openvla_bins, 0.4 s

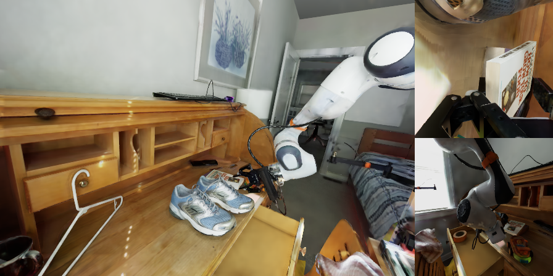R 147 217 822, -82 34 46, -39 -92 -2, 60. Camera 592, 10 -96 -25

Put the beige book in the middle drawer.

128 128 128 128 128 128 174
